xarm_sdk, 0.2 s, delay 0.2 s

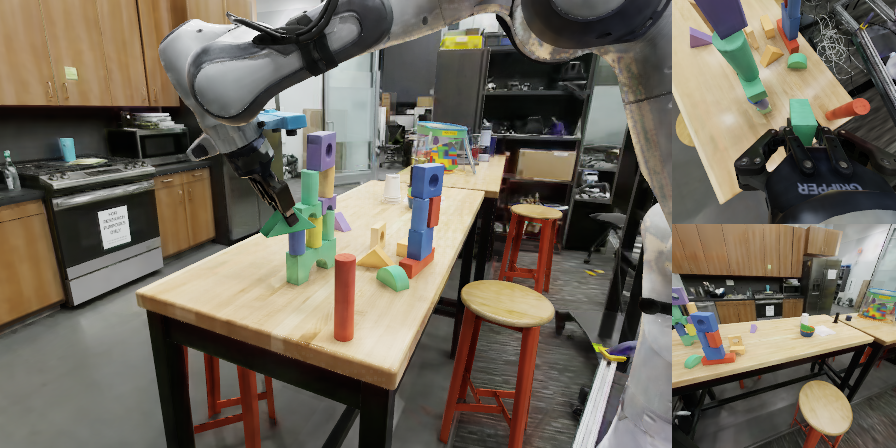R 596 103 197, -13 -48 -86, -95 31 -3, 37. Camera 88 582 399, 60 -74 -30, -77 -63 1
arm.set_servo_cartesian([596.3, 103.5, 196.5, -178.1, -30.1, -109.2])
arm.set_gripper_position(357)

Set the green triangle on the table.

arm.set_servo_cartesian([600.4, 110.3, 137.2, -179.2, -29.3, -115.4])
arm.set_gripper_position(3)
